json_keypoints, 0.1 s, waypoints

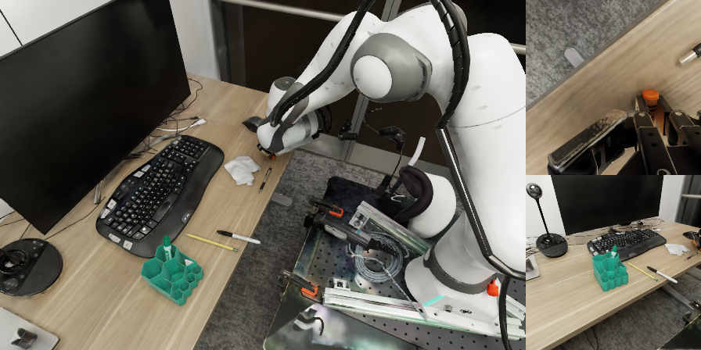R 581 -261 14, 15 -9 -98, 55 84 0, 14. Camera 257 453 831, 29 -57 -77, -89 -45 0
{"arm": {"points": [563.3, -250.0, 132.5, 571.7, -275.2, 14.2, 590.3, -246.7, 14.4]}}

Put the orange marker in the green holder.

{"arm": {"points": [575.0, -211.7, 184.1, 575.1, -224.5, 64.3, 586.4, -208.0, 64.2]}}
